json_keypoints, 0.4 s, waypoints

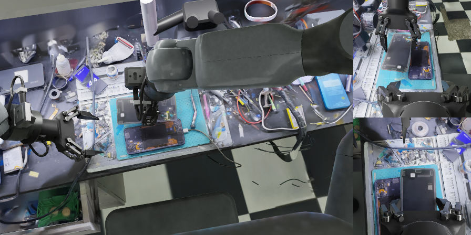R 458 25 64, 10 26 -96, 99 -7 8, 75. L 393 140 102, 1 -67 -74, -100 -2 0, 89. Camera 114 -9 958, 32 -6 -94, -17 -98 0
{"right": {"points": [446.0, -5.9, 179.0, 410.6, 28.3, 59.6, 505.2, 21.5, 67.6]}, "left": {"points": [391.9, 219.9, 190.7, 338.8, 138.5, 101.8, 447.5, 140.7, 101.3]}}

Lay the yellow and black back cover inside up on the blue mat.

{"right": {"points": [491.5, 1.9, 139.0, 454.7, 29.6, 20.4, 538.8, 25.0, 23.2]}, "left": {"points": [389.8, 216.8, 188.8, 336.4, 141.1, 95.0, 445.7, 143.4, 94.6]}}
